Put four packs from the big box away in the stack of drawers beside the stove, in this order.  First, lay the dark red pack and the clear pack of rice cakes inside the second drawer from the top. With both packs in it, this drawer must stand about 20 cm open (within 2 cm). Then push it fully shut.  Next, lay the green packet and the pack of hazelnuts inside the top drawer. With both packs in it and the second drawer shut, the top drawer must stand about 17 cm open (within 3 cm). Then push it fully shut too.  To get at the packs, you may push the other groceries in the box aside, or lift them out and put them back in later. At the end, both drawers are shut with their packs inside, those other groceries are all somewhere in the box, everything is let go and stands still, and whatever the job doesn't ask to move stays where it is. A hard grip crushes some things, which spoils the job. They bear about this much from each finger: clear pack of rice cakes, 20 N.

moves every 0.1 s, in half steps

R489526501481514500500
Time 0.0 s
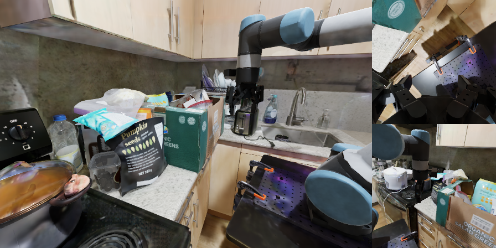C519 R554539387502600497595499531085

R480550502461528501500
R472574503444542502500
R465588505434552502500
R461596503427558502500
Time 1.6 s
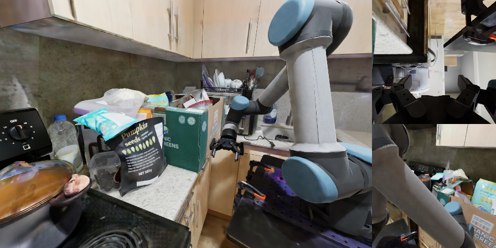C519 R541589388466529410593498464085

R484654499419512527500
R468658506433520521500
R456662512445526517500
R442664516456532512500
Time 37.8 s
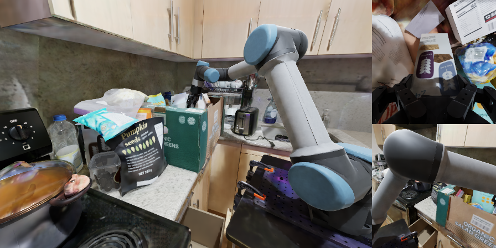C519 R509560507477597512455500411079

R542508483493488489490
R529510491496494494490
R520510496498498495490
R515510499
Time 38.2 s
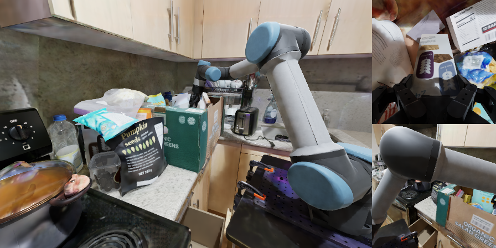C519 R512560506479597510458500409079

R515510501
R513510500
R510508501
R506506500
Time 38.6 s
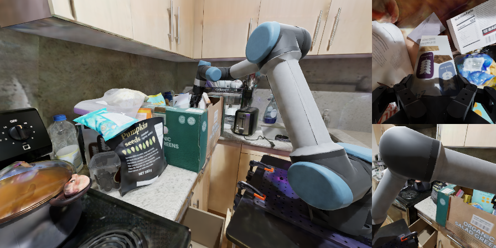C519 R513560506480598509458500409079

R504506501
R502504501
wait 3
R499482504
R497462508498502499490
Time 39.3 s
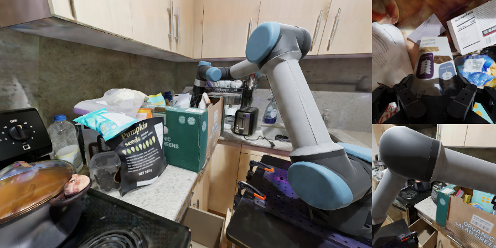C519 R513560506481598509458500409079

R488448515
R480436523499504502490
R456450536502502507490
R436466545505500510490
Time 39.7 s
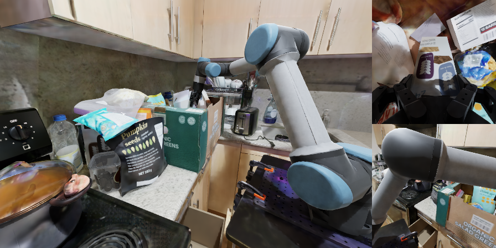C519 R512555508481598509457499410079

R418484552507498515490
R406494557509498518490
R403502555509498518490
R403506555509498518490
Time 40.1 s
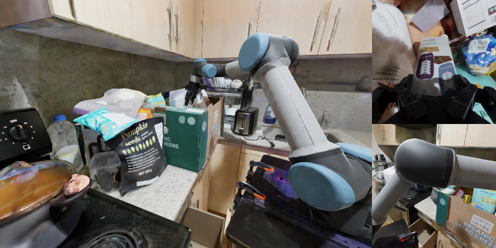C519 R503554515475596511457499410079

R413512548507498515490
R425516540506498513490
R444512527505498510490
R460506518504498506490
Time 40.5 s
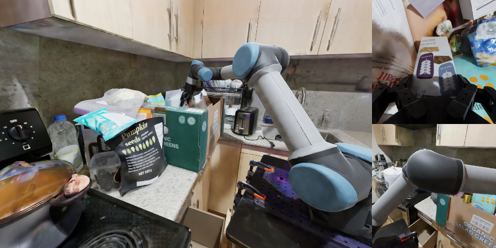C519 R496557520471595513457499410079

R471500509504498506490
R480496504
R482492502
R485492501
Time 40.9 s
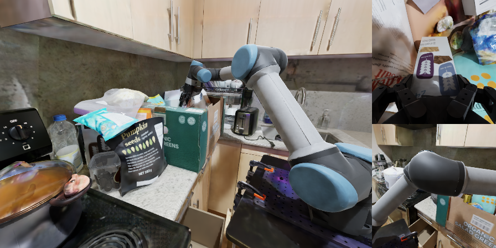C519 R494557521470594514458499409079

R487494500
R492496499
R494496498
hold
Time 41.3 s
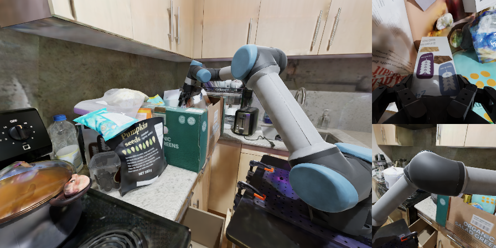C519 R492557521468594514458500409079

hold
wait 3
R499512502
R496524505
R496532505499500497490
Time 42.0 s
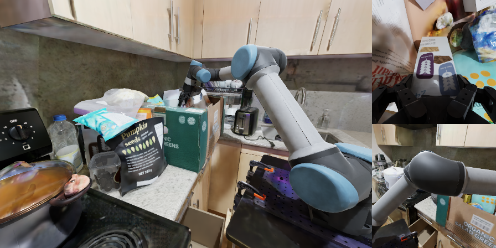C519 R492557521468594514458500409079

R496538505
R497540503
R495540502
R496532501
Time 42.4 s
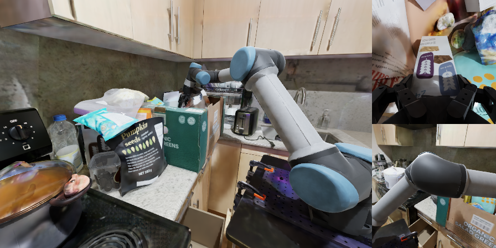C519 R492561521469594514458500409079

R496526501
R500500500
hold
R503500499
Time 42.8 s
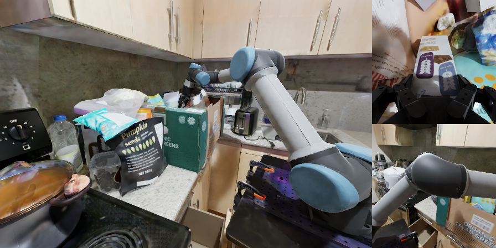C519 R492561522469594514458500409079

hold
hold
hold
hold
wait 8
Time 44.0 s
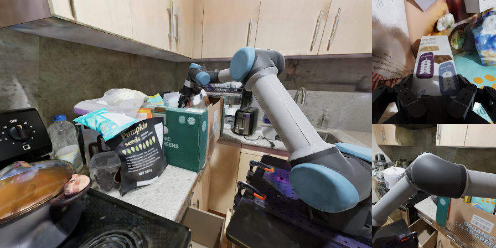C519 R492561521469594513458499409079

R499512502
R499512502
R499514502
R499512502
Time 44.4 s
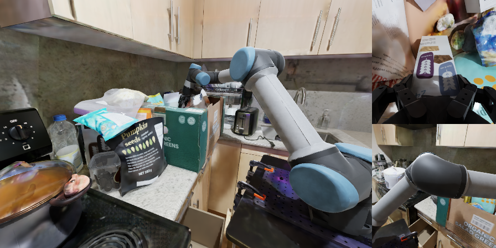C519 R492562521469594514458499409079

R499512502
R499512502
R499510502
R499510502
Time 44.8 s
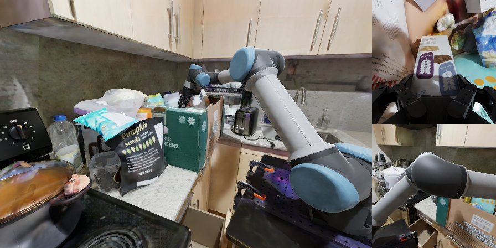C519 R492563521469594514458500409079

R499510502
R499510502
R500500500
hold
R501500498
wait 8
R508492501498494493490
R515488501494490485490
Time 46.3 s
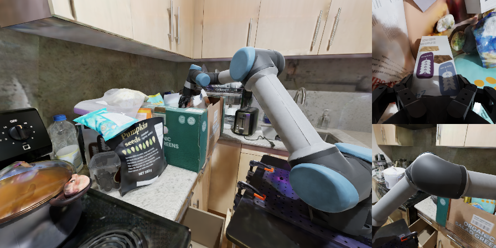C519 R492563521470594513459499409079

R527486501493484478490
R534488499491482476490
R532492498493482478490
R534496493493486478490
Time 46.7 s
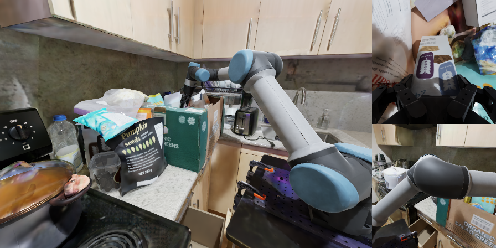C519 R496561521478597508465500406079

R536500489492488480490
R536502487493492483490
R536506483493494485490
R534508480494498485490
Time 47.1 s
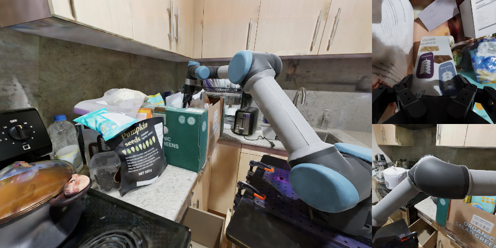C519 R501560519485599505468500405079

R534504480496500488490
R532504479497502490490
R530502481497502490490
R527502482497502490490
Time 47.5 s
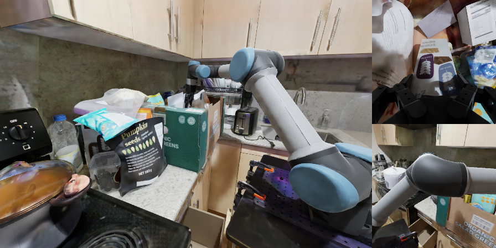C519 R504560517489599504468500405079

R527502484496502492490
R525502483496502492490
R522502484496502492490
R520502486498502495490
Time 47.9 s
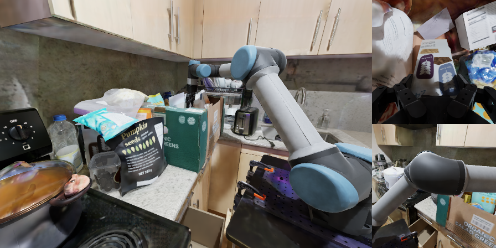C519 R507560515492600503467500406079

R517502487498502495490
R517502489
R516502491498502495490
R515502493
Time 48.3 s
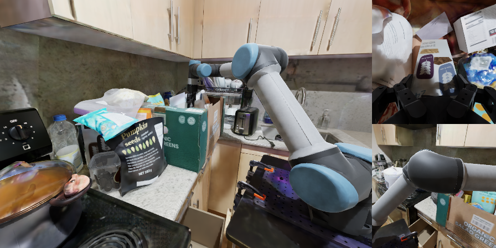C519 R508560513493600503467500406079

R515502493
R513504494
R513502494499502497490
R513502494
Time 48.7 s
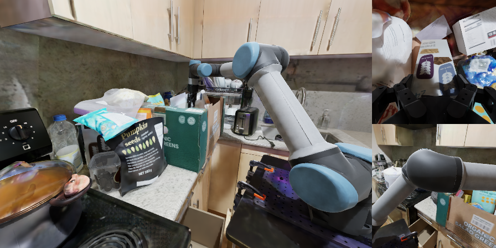C519 R509560512494600502466500406079

R510502495499502496490
R510502495
R510502497
R510502495
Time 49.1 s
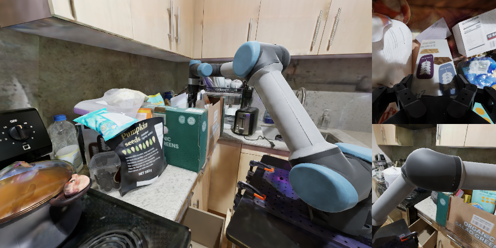C519 R511560512496600502465500406079

R508500494499500497490
R508500494
R508502496
R508502496499502497490
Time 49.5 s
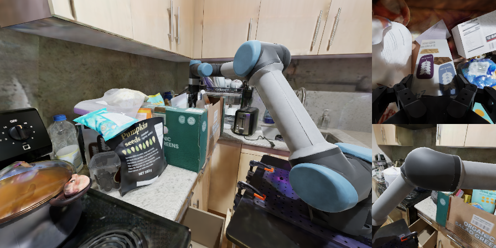C519 R511560511496600502465500406079

R508504496
R505502498
R505504498
R503504499
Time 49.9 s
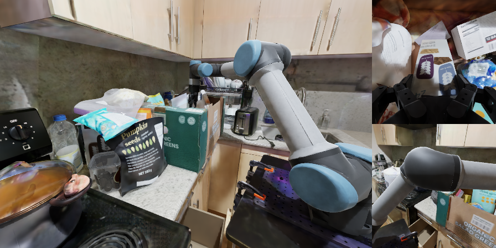C519 R512560511497600501465500406079

R502504501
R500500500
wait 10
R509490499502500507490
R518478498506502515490
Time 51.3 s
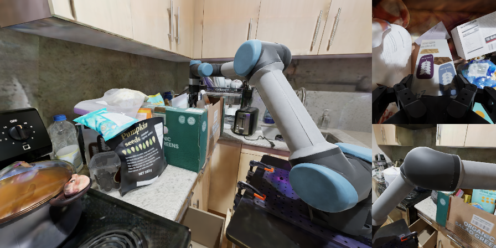C519 R512560511497600501465500407079

R523472508509504522490
R527466520511506529490
R515482543514510532490
R502498562514512534490
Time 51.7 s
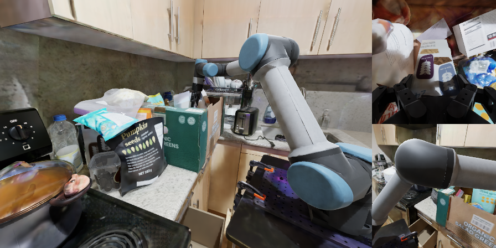C519 R515558513486599505462500407079

R486518565515510535490
R472532562515508535490
R463546553515504535490
R457558544514502532490
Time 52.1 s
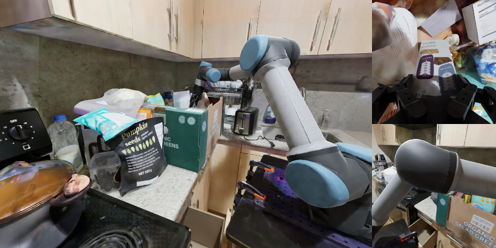C519 R511560520473595512459500409079

R466548531510502525490
R478536520507502517490
R489526513503502510490
R497516508
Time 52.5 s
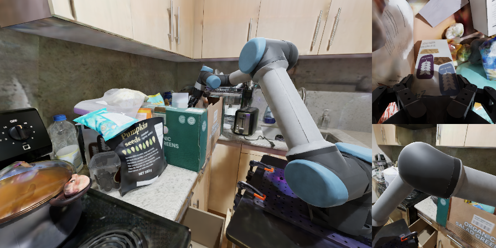C519 R508564523465592516459500409079

R502512507
R502510505
R505508504
R505508504
R505506504
R505506504
R499488497498500495490
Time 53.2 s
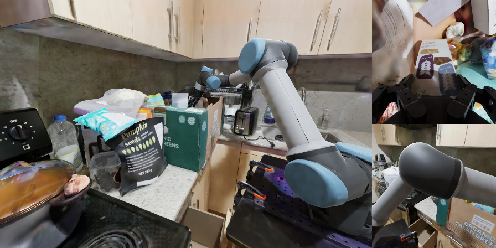C519 R507565523464592516459500409079

R494470492496500488490
R484456484489502477490
R476448477485502469490
R468450470480504459490
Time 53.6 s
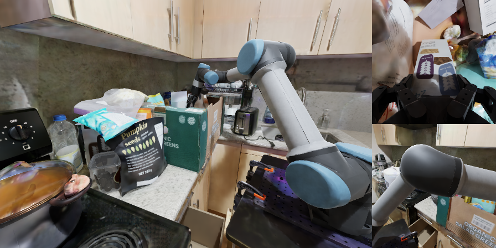C519 R506560522472595513458500409079

R462456464476506452490
R461476465476506452490
R464496469478506454490
R471516475481506462490
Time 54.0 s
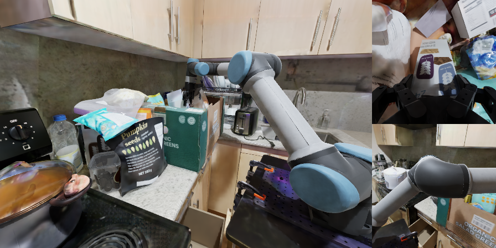C519 R502557518491600504455499410079

R476532483485506469490
R491532482488504475490
R503528480489502477490
R515518475490500480490
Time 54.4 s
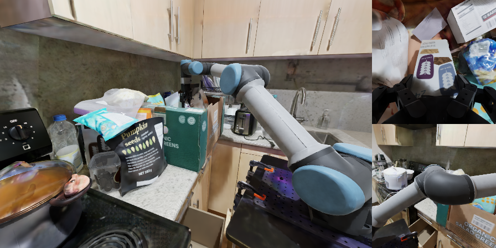C519 R501559516503600498454500411079

R524514472489500482490
R521514476490500486490
R515514482493500489490
R509516486494500494490
